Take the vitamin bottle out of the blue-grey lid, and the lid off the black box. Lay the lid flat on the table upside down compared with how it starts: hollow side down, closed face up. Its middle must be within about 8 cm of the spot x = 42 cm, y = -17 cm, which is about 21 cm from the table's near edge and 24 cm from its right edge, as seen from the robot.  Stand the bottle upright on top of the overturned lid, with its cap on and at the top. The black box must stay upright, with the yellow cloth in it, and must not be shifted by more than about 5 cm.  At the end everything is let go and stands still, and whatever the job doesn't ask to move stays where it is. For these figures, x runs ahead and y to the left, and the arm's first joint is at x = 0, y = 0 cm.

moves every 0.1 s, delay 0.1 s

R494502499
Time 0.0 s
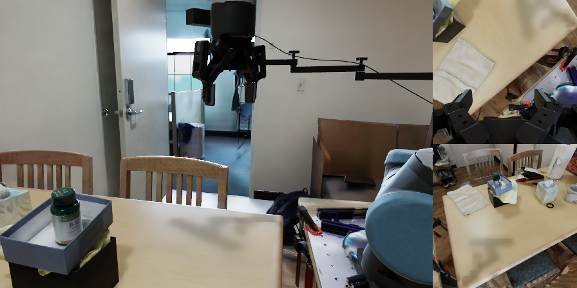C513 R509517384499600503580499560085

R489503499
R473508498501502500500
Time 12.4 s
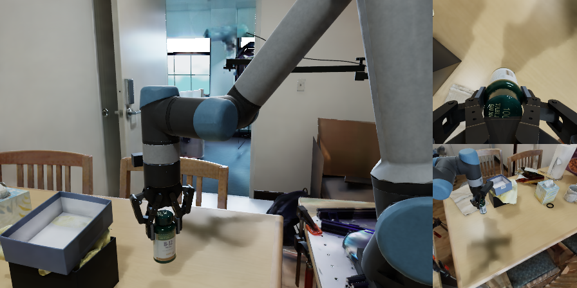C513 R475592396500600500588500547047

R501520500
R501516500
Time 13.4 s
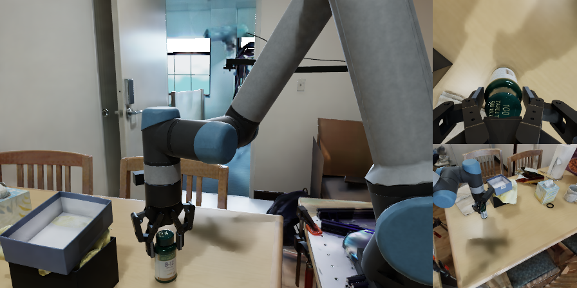C513 R475598396501600500588500547066

R500466500
R499451501
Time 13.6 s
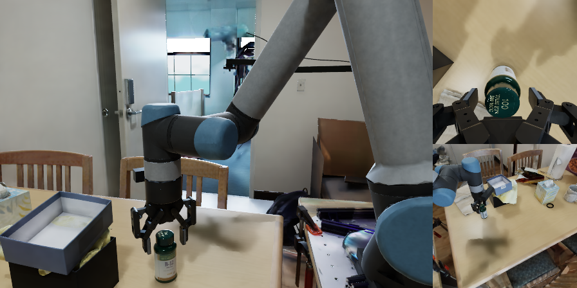C513 R475594396501600499588499547070

R496441504498499504500
R494444508495497507500
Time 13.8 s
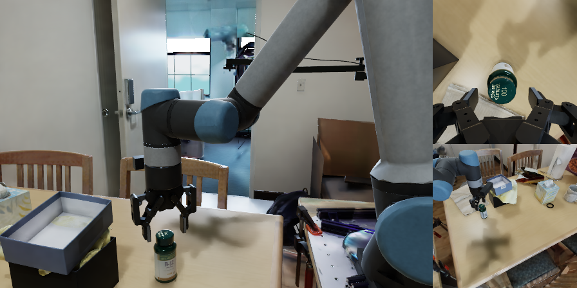C513 R475583396500600499588500547070

R490458516490494515500
R487470521486493520500
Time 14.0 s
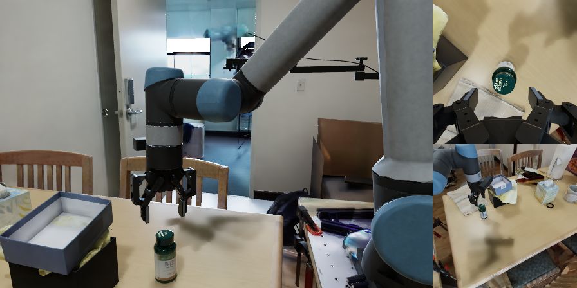C513 R474575398494600493586509550070

R484480528482491526500
R484482530479490529500
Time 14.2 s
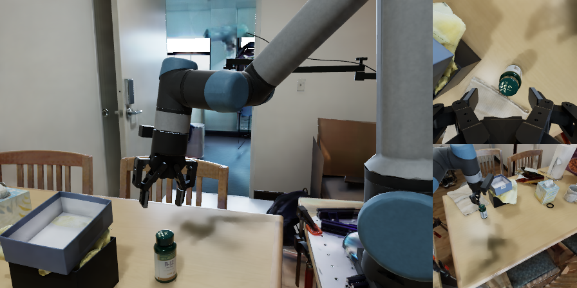C513 R471572402479596481581527552070

R484483532478488531500
R484484531478488531500
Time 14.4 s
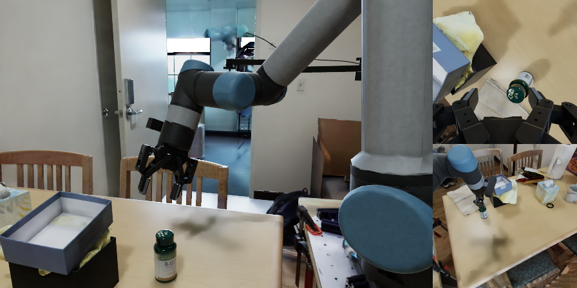C513 R469569406467590470573544552070

R483489525478488531500
R484493520478489531500
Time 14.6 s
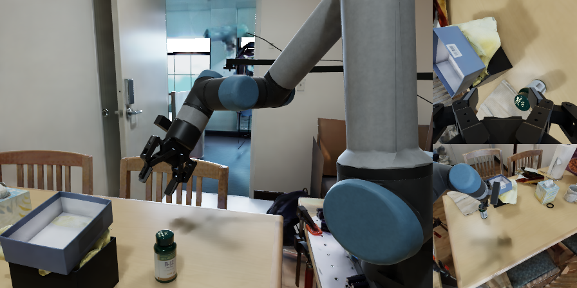C513 R465566413451572452554569548070

R483502507478489531500
R483508500478489530500
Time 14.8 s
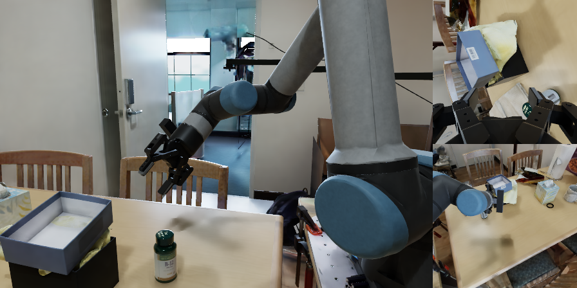C513 R463566415442554439536584540070

R484515490480490528500
R486516488482491525500
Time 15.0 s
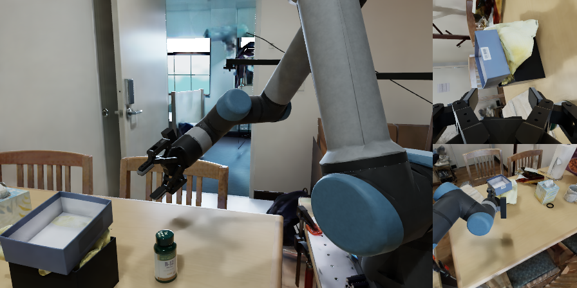C513 R460568413439533428517594529070

R486514483487493519500
R484512482490494515500
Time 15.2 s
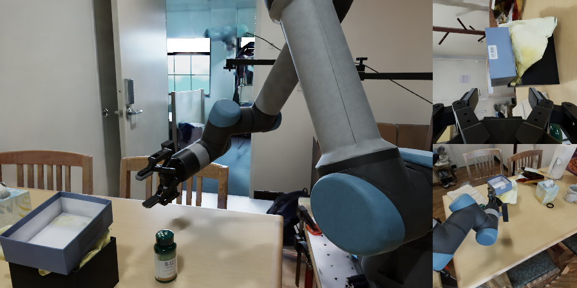C513 R458571410439518423503598520070

R485508482495497508500
R486505484498499505500
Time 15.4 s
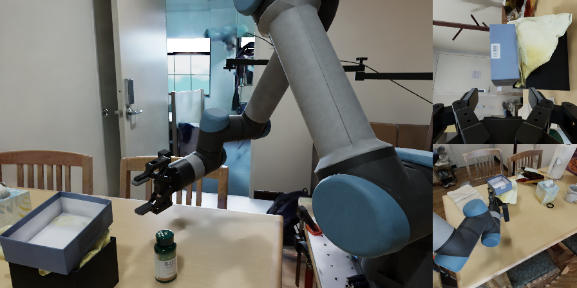C513 R455573406440510421496599515070

R492501490
R496500495
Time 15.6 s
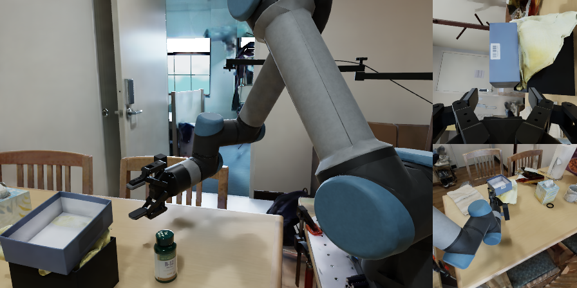C513 R453573404440509421495599516070

hold
hold
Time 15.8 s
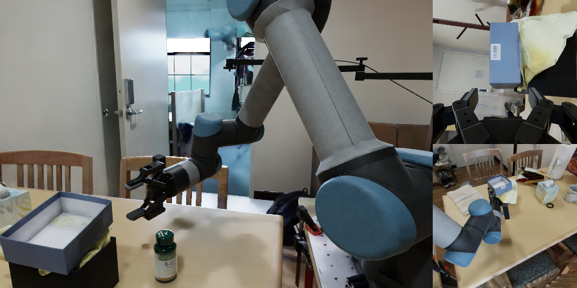C513 R453573404440509421495599516070

R495501495500497500500
R491502491500495500500
R486503485500494500500
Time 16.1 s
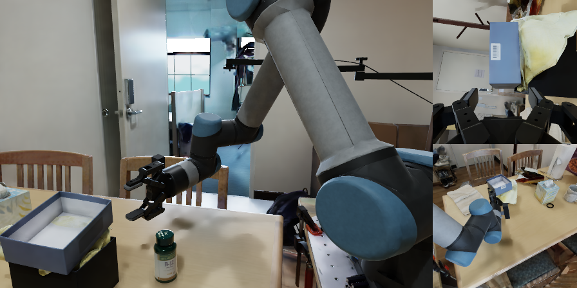C513 R451574402442509419494599515070

R485503483500496500500
R487503483
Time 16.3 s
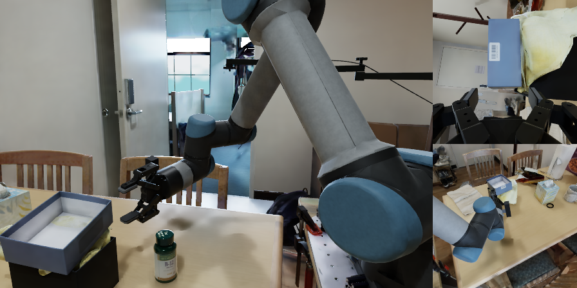C513 R450574400444509418494599515070

R489502486
R494501493
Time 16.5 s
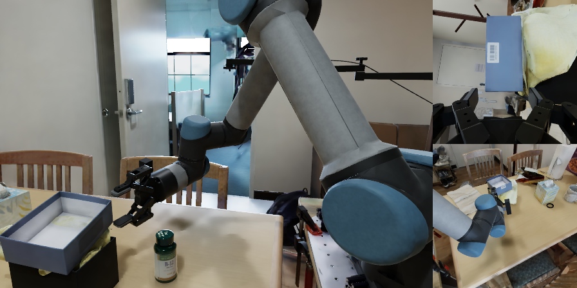C513 R447575397445509417494599515070

R497500497
hold
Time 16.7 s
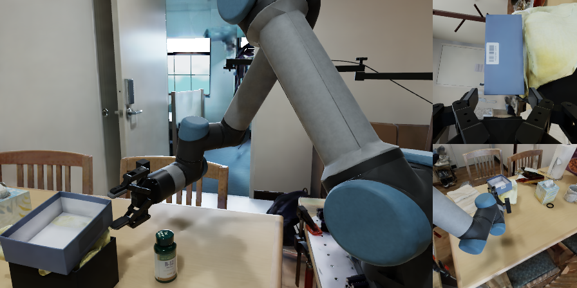C513 R446575396445509417494599515070

hold
R499500500
R498500499
R498500499500500500460
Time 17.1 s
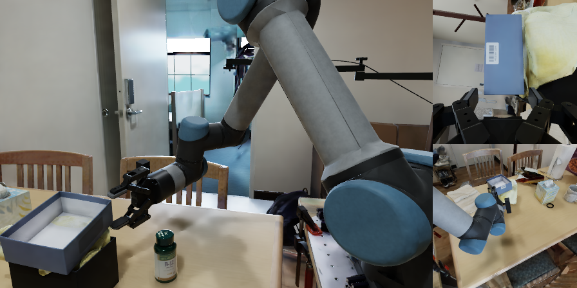C513 R446575396445509417494599515070

R499500500500500500460
R499500500500500500460
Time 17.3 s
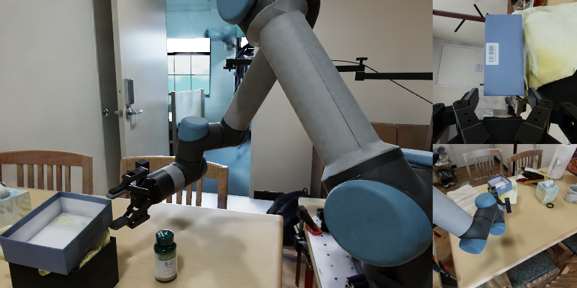C513 R446575396445509417494599515053

R499500500500500500460
R499493500500500500460
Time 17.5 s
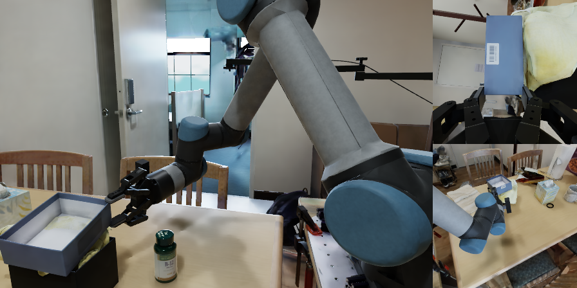C513 R446575395445509417494599515050

R500486501500500500460
R504468508503499505460
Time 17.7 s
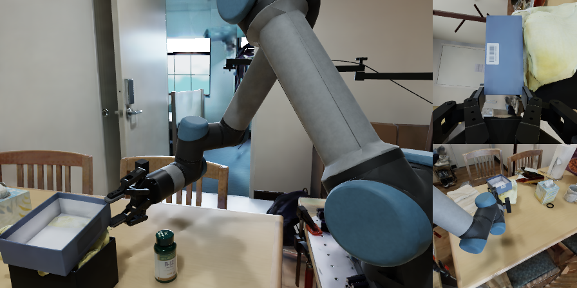C513 R446573395445509417494599515050

R509455514507499510490
R515447526512497520490
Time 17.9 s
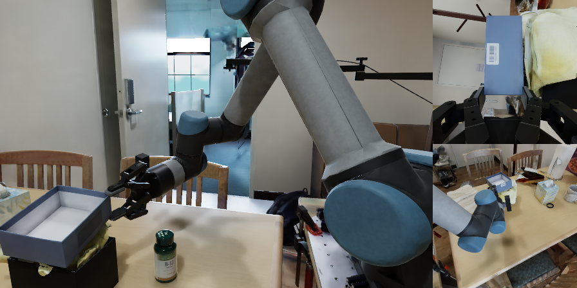C513 R447566397445509417489598518050

R519449531515496526490
R520463537518491537490
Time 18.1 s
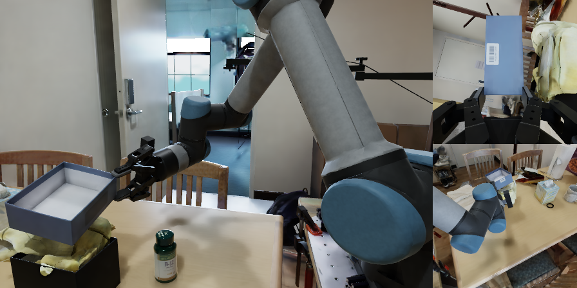C513 R450557403446508416474593525050

R520476536518487543490
R517492536518483549490
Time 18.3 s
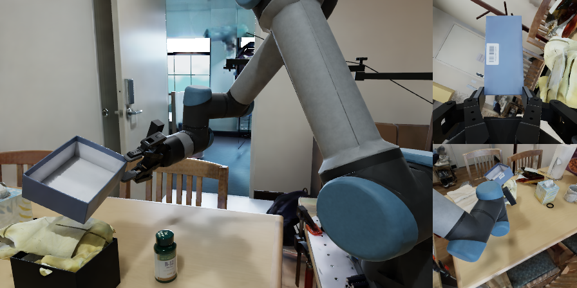C513 R454552409451504413449580533050

R516499534518481550490
R516505533518481551490
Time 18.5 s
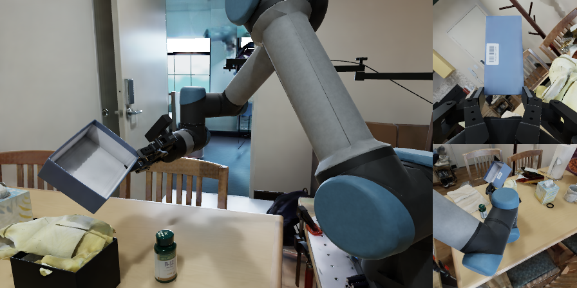C513 R456552414458501409430563533050

R516506533518480551490
R517508532515481551490
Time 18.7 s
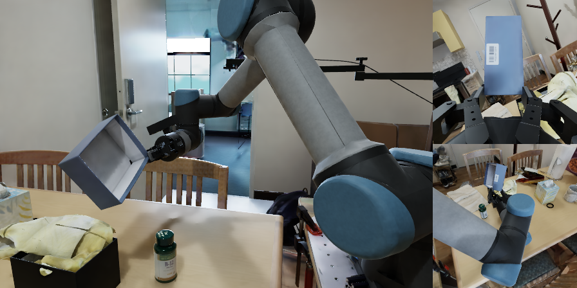C513 R460553421473500404407525527050

R517509532513481552490
R519512529509481553490
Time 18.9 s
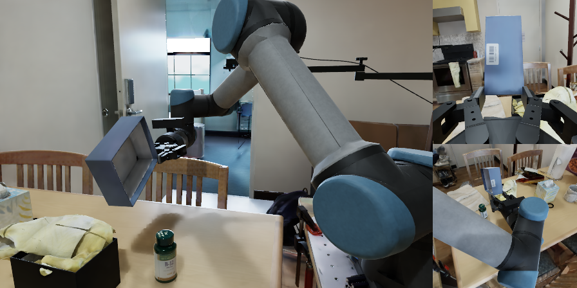C513 R462555426484502401402492515050

R520514529506480554490
R522517526502480553490
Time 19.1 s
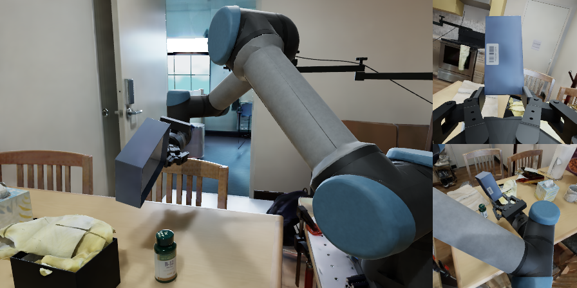C513 R466557432496503400409459502050

R522519524499479553490
R523521521495479552490
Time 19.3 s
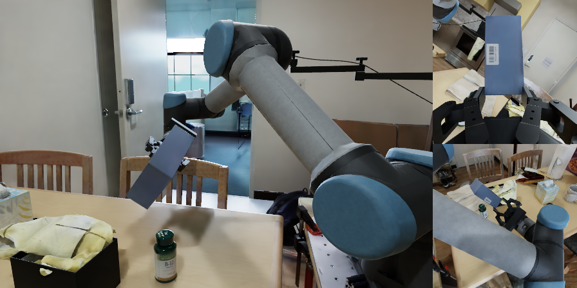C513 R469559435505503400422437494050

R523522520493477552490
R523523520492477551490
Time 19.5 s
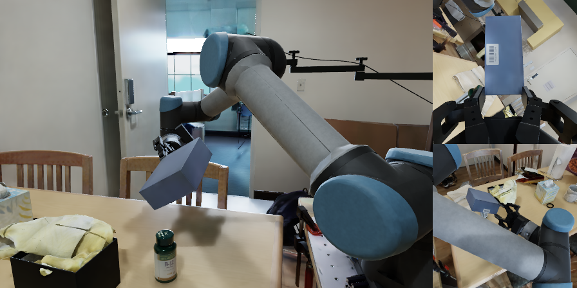C513 R474564440520504402456411487050

R523524520492477551490
R520530517492480546490
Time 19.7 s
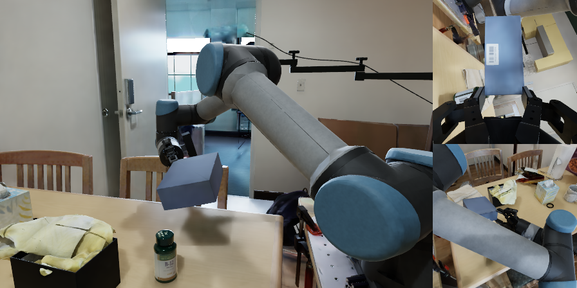C513 R478569444532508406488402487050

R517536514493482541490
R510547508494489530490
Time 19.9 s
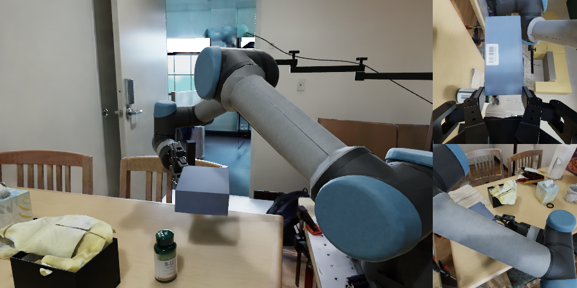C513 R482575447540514410516402492050

R506554504494493522490
R502548500495497511490
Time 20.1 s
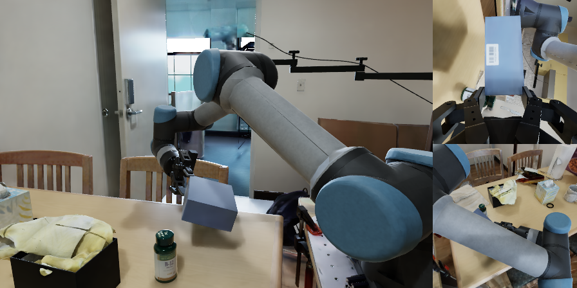C513 R483581448542517411529404495050

R501536500496498506490
R501523500
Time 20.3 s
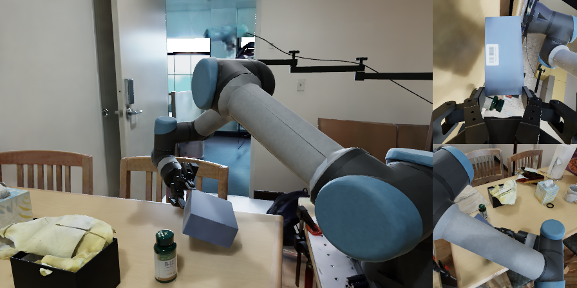C513 R483591448543517411536407499050

R500518500
R500510500
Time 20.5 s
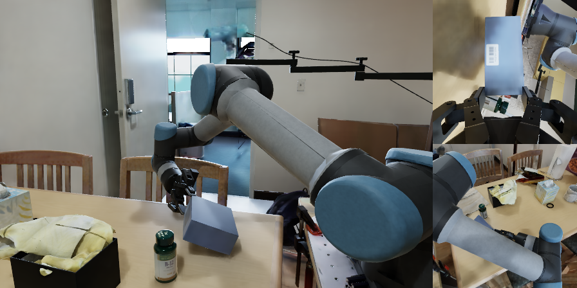C513 R483594448543517411537407500050

R500505500
hold
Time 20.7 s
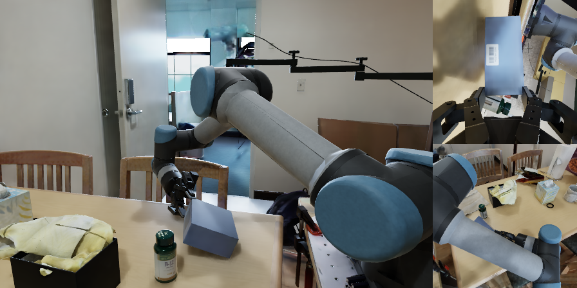C513 R483596448543516411536407500050

hold
hold
R501501499500500500535
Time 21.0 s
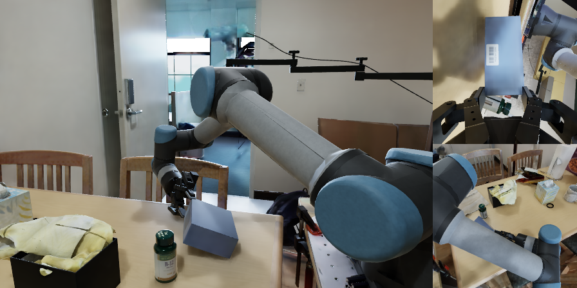C513 R483596448543517411537407500050

R501501498500500500535
R501502496501500500535
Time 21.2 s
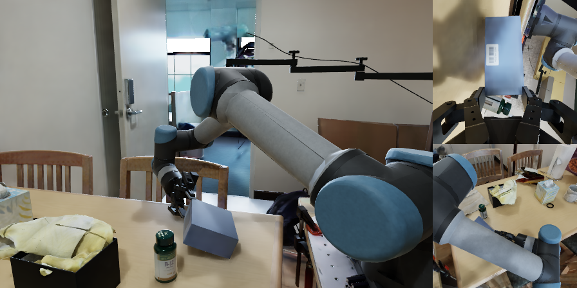C513 R483596447543516411537407500054

R501502496501500500527
R500503493507502498514
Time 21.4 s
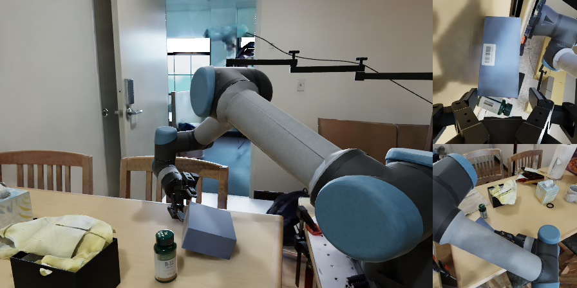C513 R483597447543517411536407500083

R498503492513503496500
R496504489523506492500
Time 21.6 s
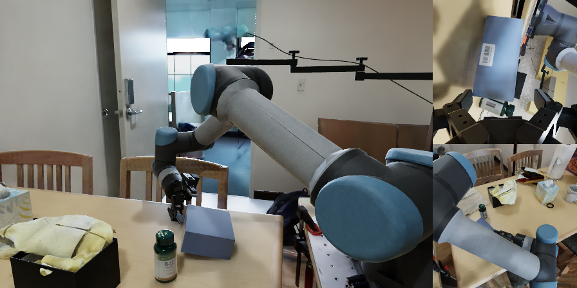C513 R483598446542520411535406496084

R495505487528507491500
R495504488527507491500
